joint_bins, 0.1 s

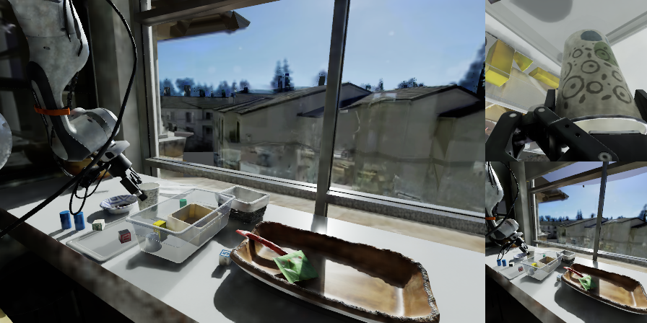R joints 37 22 -3 -127 -62 142 126, 515 239 117, 43 -37 -82, 64 76 -1, 81. Camera -13 -469 435, 84 49 -22, 50 -86 2

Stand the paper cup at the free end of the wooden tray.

128 124 129 126 130 126 125 231
